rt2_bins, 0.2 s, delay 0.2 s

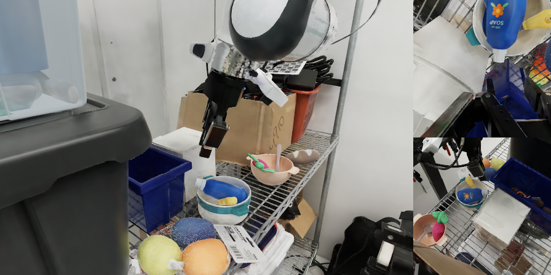R 689 -5 170, 30 11 -95, -70 70 -14, 42. Camera 350 344 380, 65 -67 -36, -73 -69 -1

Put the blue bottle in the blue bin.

0 129 131 112 128 128 128 147
